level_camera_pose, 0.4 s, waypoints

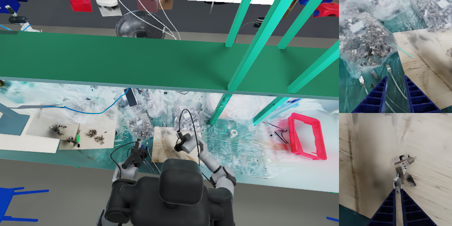R 103 1318 359, -24 95 22, 92 14 37, 11. L -158 1250 349, 28 62 73, 96 -11 -27, 32. Camera 1367, 2 89 45, 100 -2 0
R526830340476595522592514537011 L461813337528562573596489473032

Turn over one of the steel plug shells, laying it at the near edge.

R525820339450583523585542532000 L469809337542564564591471469030
